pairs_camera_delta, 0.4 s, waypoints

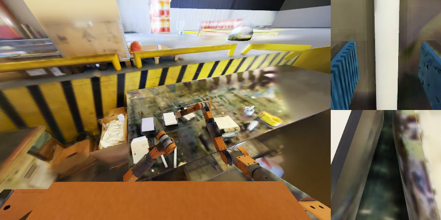R 139 44 861, -25 23 94, 90 -30 31, 88. L -24 317 655, -2 68 74, 91 -30 30, 37. Base. Camera 703, -2 -74 -67

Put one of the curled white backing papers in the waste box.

R: position x=+0 y=+0 z=+0 rotation rx=-0.1 ry=+0.0 rz=+0.0 grip=-1 | L: position x=+1 y=+14 z=+11 grip=+1 | base forward=+0 left=+0 turn_left=+0.0
